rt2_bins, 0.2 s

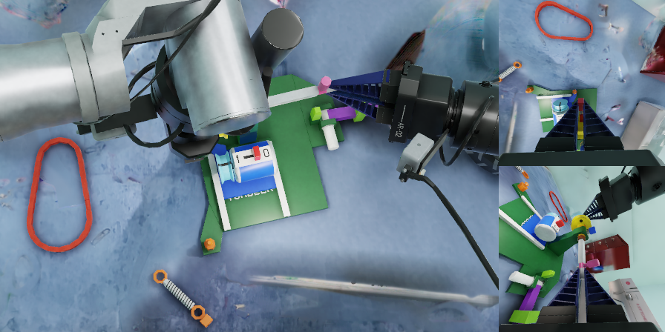R 463 -137 128, 20 97 -16, 36 8 93, 11. L 412 68 144, 13 24 -96, 96 23 19, 10. Camera 155 -2 858, 27 -3 -96, -1 -100 3

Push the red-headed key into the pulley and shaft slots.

0 128 128 128 128 128 128 255 129 124 128 128 128 128 255
